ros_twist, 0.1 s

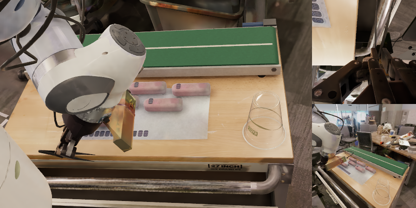R 323 188 66, -7 62 -78, -99 -11 0, 12. Camera -120 -195 697, 66 22 -72, 15 -98 -16

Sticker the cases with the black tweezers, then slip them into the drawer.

twist: {linear: {x: 0.010, y: 0.004, z: -0.033}, angular: {x: 0.00, y: 0.00, z: 0.00}}
gripper: {position: 0.012}
